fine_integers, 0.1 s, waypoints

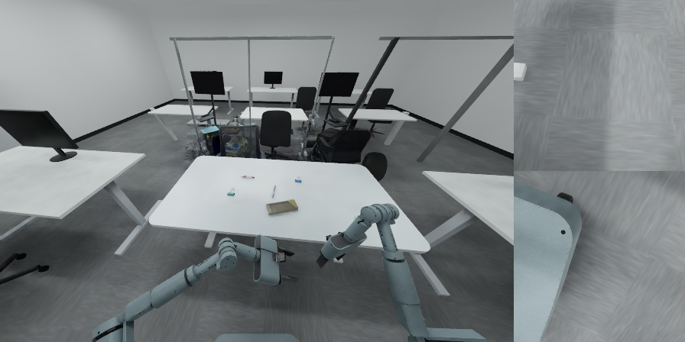R 460 -308 120, -4 12 -99, 34 -93 -12, 88. L 436 -146 113, -2 -83 -55, -100 3 0, 88. Base. Camera 212 2 797, 79 0 -62, 0 -100 0
46014,-30755,12031,-29716,-5304,291,8779,43623,-14641,11265,15986,-16466,8613,8762,0,0,0

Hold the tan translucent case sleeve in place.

46002,-30751,11962,-29713,-5296,300,8771,43625,-14633,11317,15957,-16382,8668,8764,1388,-146,111
